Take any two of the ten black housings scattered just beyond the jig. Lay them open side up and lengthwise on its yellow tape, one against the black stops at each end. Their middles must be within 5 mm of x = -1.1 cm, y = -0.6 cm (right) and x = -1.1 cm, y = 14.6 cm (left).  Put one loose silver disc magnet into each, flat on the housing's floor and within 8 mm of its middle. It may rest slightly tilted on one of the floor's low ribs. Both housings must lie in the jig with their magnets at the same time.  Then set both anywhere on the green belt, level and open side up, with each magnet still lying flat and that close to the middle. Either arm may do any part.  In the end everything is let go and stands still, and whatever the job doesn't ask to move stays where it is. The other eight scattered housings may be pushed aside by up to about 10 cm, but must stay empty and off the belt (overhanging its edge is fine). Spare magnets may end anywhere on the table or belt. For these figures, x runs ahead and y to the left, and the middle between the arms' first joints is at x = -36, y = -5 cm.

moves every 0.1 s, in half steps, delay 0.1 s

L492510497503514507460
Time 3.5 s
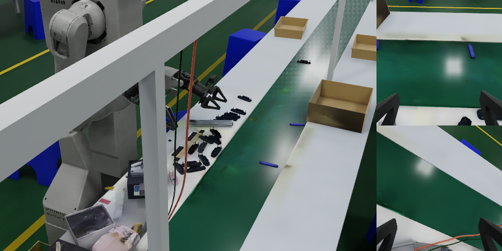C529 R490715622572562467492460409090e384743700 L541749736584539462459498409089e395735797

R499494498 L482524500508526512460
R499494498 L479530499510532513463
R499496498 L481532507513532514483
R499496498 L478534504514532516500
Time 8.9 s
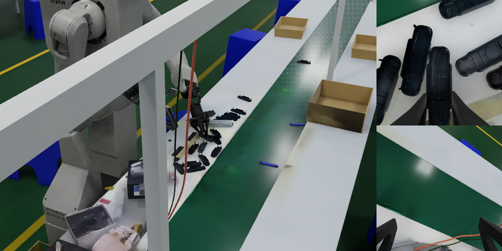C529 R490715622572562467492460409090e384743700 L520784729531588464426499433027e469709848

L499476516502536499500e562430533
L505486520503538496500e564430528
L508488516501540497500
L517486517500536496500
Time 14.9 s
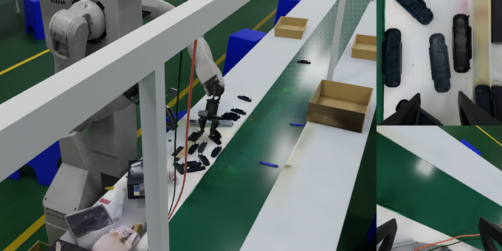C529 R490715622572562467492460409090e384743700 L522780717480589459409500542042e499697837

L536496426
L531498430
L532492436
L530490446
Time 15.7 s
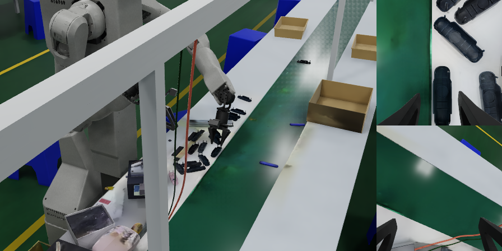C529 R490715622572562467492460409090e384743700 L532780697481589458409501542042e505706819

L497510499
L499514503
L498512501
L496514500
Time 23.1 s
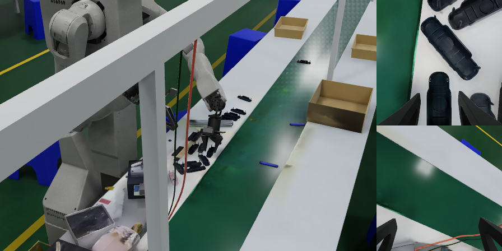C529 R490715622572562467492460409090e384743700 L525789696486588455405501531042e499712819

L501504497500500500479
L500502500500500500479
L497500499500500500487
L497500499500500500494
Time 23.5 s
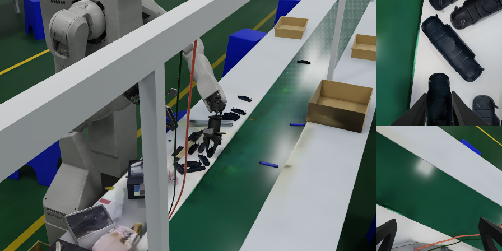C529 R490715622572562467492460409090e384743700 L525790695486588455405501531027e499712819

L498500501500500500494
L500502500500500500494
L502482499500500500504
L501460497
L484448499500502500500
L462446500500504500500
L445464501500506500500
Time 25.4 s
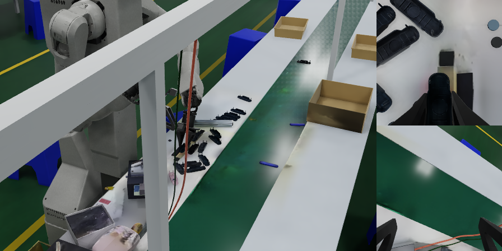C529 R490715622572562467492460409090e384743700 L494784695481589457409501542027e493713824

L494514501
L496514500
L497512499
L497510499
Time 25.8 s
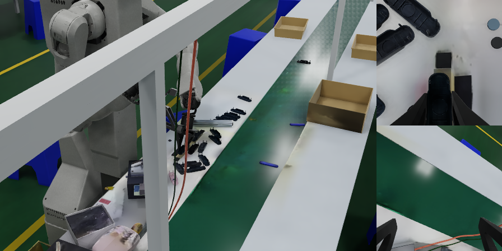C529 R490715622572562467492460409090e384743700 L493786695481589457409501542027e493714824

L497508499
L497506499
hold
hold
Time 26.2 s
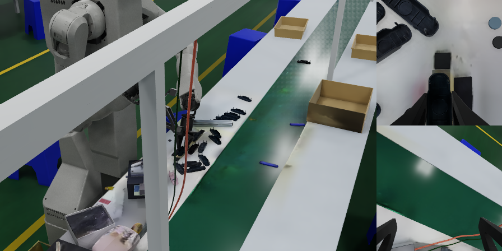C529 R490715622572562467492460409090e384743700 L493788695481588457409501542027e492714824

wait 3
L501504502500504500500
L501508502500508500500
L501510502
L505504497
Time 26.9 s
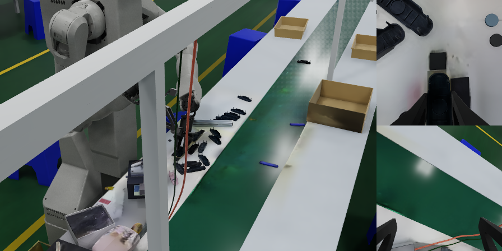C529 R490715622572562467492460409090e384743700 L492789696480588458411501545027e492714824

L505502496
L503504496
L504504498500500500514
L503504501502500499512
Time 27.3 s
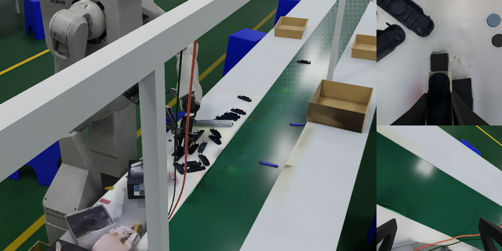C529 R490715622572562467492460409090e384743700 L492790695479588458411501545028e492715823

L504502503503498501508
hold
hold
hold
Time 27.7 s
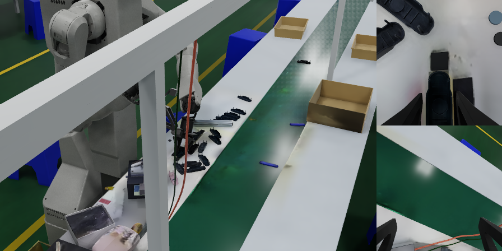C529 R490715622572562467492460409090e384743700 L492791695480589458411501545037e493714823

L502478499
L504458498
L495458494503516496492
L489466492506528493492
L490478487507534490495
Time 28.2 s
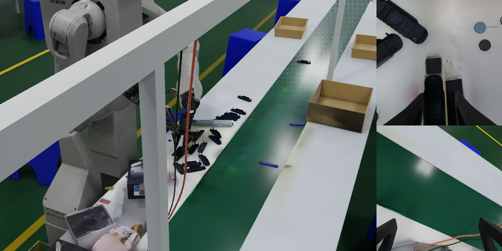C529 R490715622572562467492460409090e384743700 L490785695476590463415499553029e496713821

L483486483507536492500
L480490481507538490500
L481490478506536489500
L484490481506536489500
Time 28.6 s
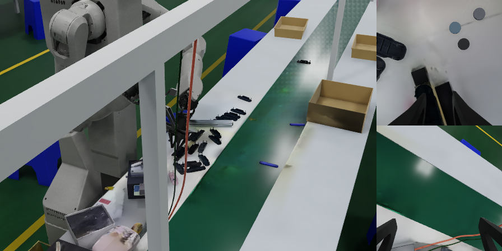C529 R490715622572562467492460409090e384743700 L485784694473593474429499571029e504710814

L483492482505536491500
L481494482504536489500
L481494482503536488500
L477496484504538489500
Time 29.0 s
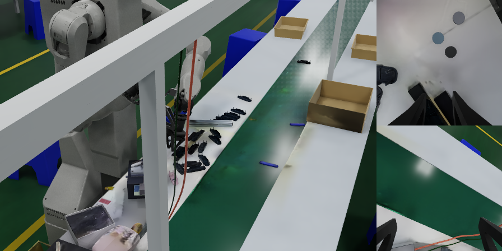C529 R490715622572562467492460409090e384743700 L480783692474595485449500586029e510708805

L476494482504538489500e511506453
L477494480503538488500e503510454
L474498481501536488500
L466498485500536491500
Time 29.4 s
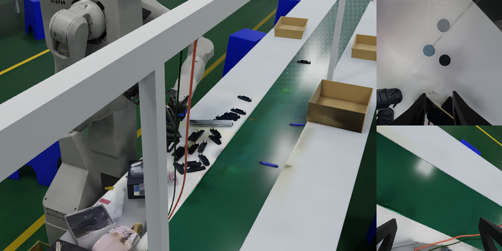C529 R490715622572562467492460409090e384743700 L475783689480598495476500597029e513708795

L473498489501538488500
L479494483498536486500e489518467
L478492482499536487500e480526472
L465498486498536490500
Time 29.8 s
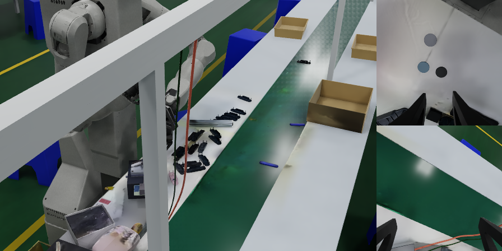C529 R490715622572562467492460409090e384743700 L473782686490599499501501600029e513709788

L454504495501538493500
L463502491498538490500e480522476
L476494482495536489500e475528483
L474502481493534490500
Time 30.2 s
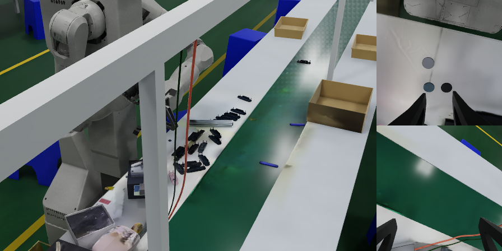C529 R490715622572562467492460409090e384743700 L467782684497600500527501596029e511713783

L461514496498534492500
L471510500499522494500e472526497
L490508493499508498500e463532511
L495512494
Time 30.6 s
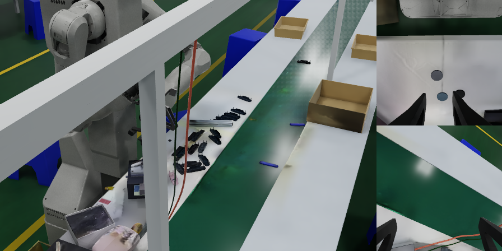C529 R490715622572562467492460409090e384743700 L461784684501600500542500591029e508716781

L485522511
L489520510
L495516503e470524516
L497514499e466526518
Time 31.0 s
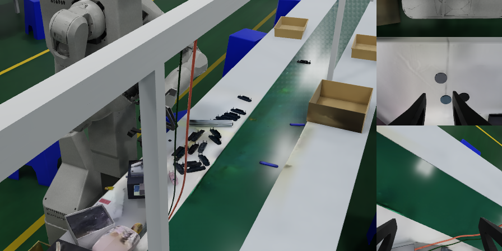C529 R490715622572562467492460409090e384743700 L460787683501600500543500590029e503720782

L487516506
L487516510
L495510504
L501504502
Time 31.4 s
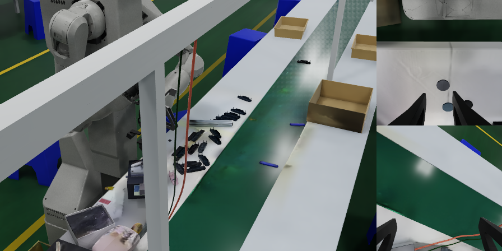C529 R490715622572562467492460409090e384743700 L459789684500600500542500591029e500722784

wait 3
L497504508
L495508513
L499512512
L496514511e479514516
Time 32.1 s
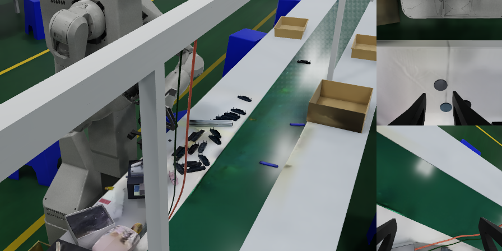C529 R490715622572562467492460409090e384743700 L459790685501600500542500591029e499723785

L497514504e475516514
L493516503
L497514504
L500510500
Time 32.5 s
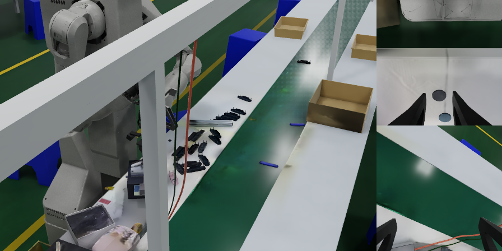C529 R490715622572562467492460409090e384743700 L458792686500600500542500591029e496725786

L500508500
L500506500e486510509
L500504500497500499481e486510509
L495506503498500501481
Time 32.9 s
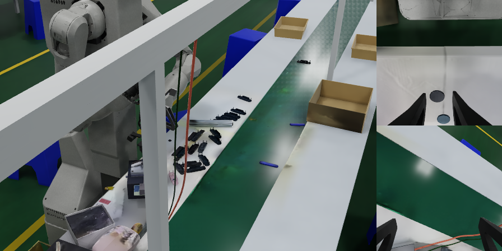C529 R490715622572562467492460409090e384743700 L459793685501600500542500591025e496725786

L496504502500500500490
hold
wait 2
L501480502500500500506
L502460499
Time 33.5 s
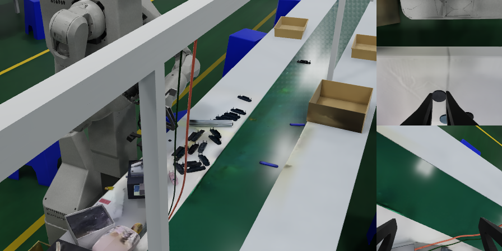C529 R490715622572562467492460409090e384743700 L459793685501600499542500591015e495725787

L520444504
L534436506498502501500
L566456513499504498500
L581480522
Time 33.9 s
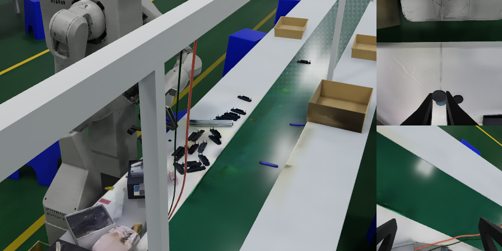C529 R490715622572562467492460409090e384743700 L462783687499600499544501590015e498723790

L572494526499502498500
L570498527499504498500e538460533
L574496525e539458532
L573492519499504498500
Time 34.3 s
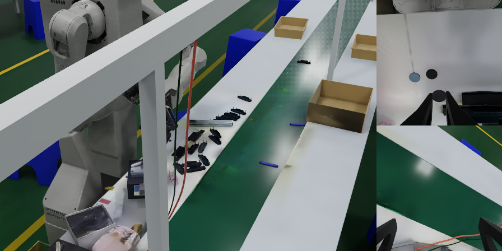C529 R490715622572562467492460409090e384743700 L474783692499600500547501588015e504716796

L573494523501504497500
L573496523499506498500
L567496522
L565494521499502498500
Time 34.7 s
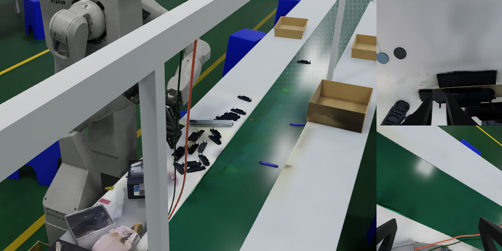C529 R490715622572562467492460409090e384743700 L487783697500600500550500586015e509711801

L551494516
L540494510
L533494504499502498500
L517502503
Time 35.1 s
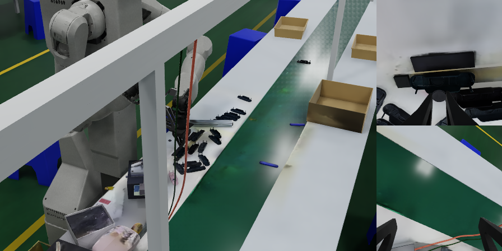C529 R490715622572562467492460409090e384743700 L494783700500600500551500586015e511707805

L504510498
L498510496
L498510496
L493512499
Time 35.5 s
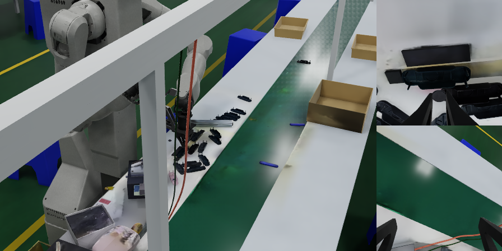C529 R490715622572562467492460409090e384743700 L497784700501600500551500586015e511707805

L490512498
L490510498
L494508496
L496504495
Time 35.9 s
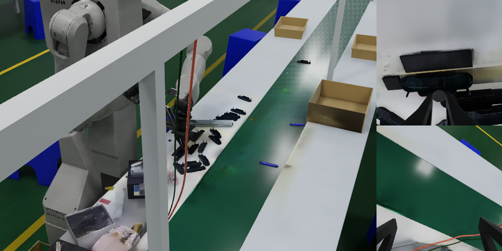C529 R490715622572562467492460409090e384743700 L496786700501600500551500586015e510708805

L496502497
L496500497
L496500497
L496498497
L496498497
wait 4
L496506500501504502500
L491512500501506502500
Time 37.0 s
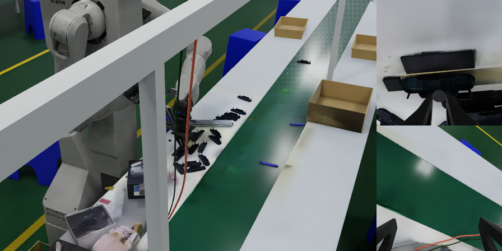C529 R490715622572562467492460409090e384743700 L495787700501600500552500586015e510708804

L490514498
L496512497
L499510498
L502508499
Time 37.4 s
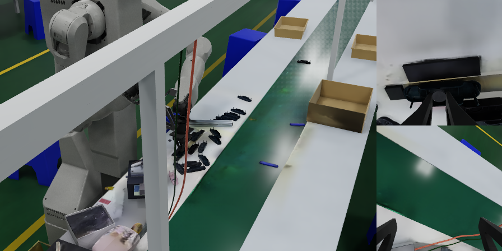C529 R490715622572562467492460409090e384743700 L494789699500600500553500585015e509709804

L500504500500500500514
L500502500500500500507e491508504
Le493506503
hold
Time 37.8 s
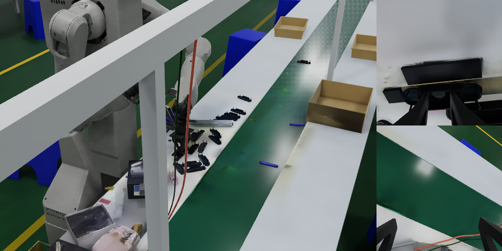C529 R490715622572562467492460409090e384743700 L493790699500600500554500584024e509710804

hold
L504498500
hold
L503488501
L504476500
L505470497
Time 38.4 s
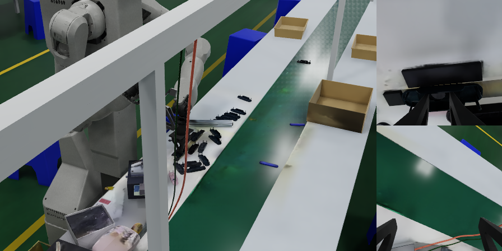C529 R490715622572562467492460409090e384743700 L493790700500600501554500584023e509710804

L506468495
L508480498
L505492502
L504498505
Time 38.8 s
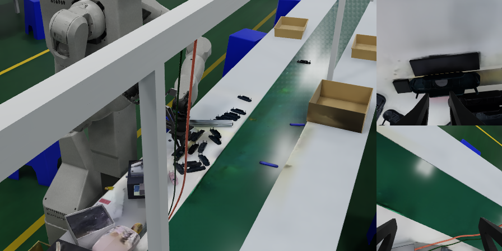C529 R490715622572562467492460409090e384743700 L493785699500600500554500584023e509709804

L503500505
L504500503
hold
hold
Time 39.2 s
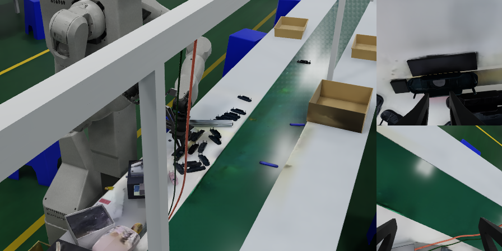C529 R490715622572562467492460409090e384743700 L493786699500600500554500584023e509709805

hold
L491498519500500500507
L482498537500500500507
L472500559500500500505
L468504572
L466508564
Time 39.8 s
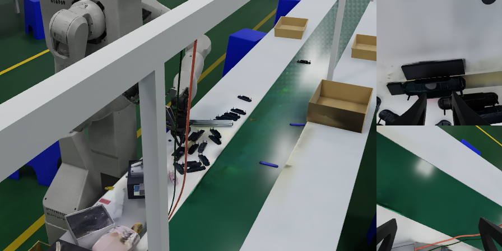C529 R490715622572562467492460409090e384743700 L492783705501600499554500584028e509707810

L465508563
L467504562
L470502558e471494556
L469504556e469494552
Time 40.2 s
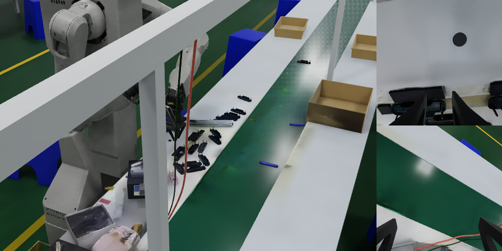C529 R490715622572562467492460409090e384743700 L485783718501600499554500584028e505704821

L470506549
L477504540
L486502526
L489510514
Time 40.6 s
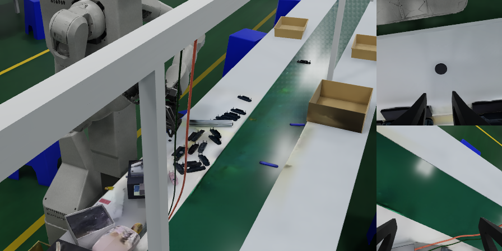C529 R490715622572562467492460409090e384743700 L482784725501600500554500584028e501703828

L487518506
L486518504
L488518503
L489518501e485516500
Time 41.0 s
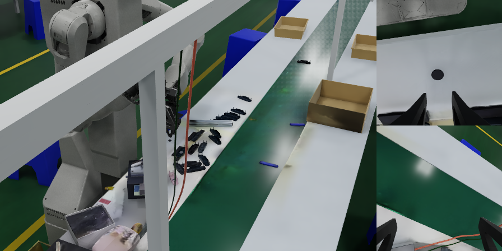C529 R490715622572562467492460409090e384743700 L481786726501600500554500584028e501703829

L488516499e485516500
L483516501
L489514501
L495510498
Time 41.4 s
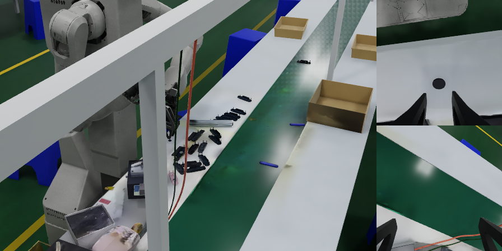C529 R490715622572562467492460409090e384743700 L480788726501600500553500585028e499705829

L495506498
L493504499
L493504499
L495504498
L496502500
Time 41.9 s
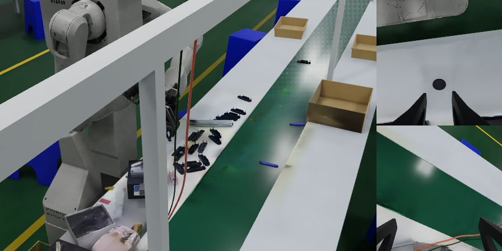C529 R490715622572562467492460409090e384743700 L480789726501600500553500585028e499705829

hold
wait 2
L498508505
L493514510
L493518510
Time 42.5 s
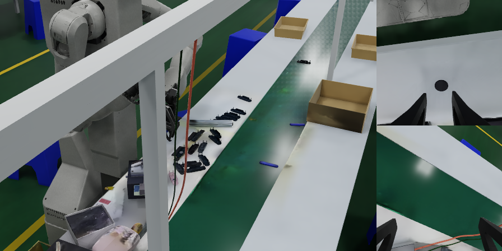C529 R490715622572562467492460409090e384743700 L479789726501600499554501584028e498705829

L494516507
L499512503
L502508499
L500506500
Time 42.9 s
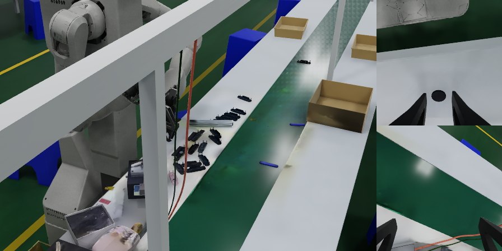C529 R490715622572562467492460409090e384743700 L479792727500600500554500584028e498706829

L497506499
L496504500500500500483e491508500
L497504499502500499483e491508500
L492504502501500502489
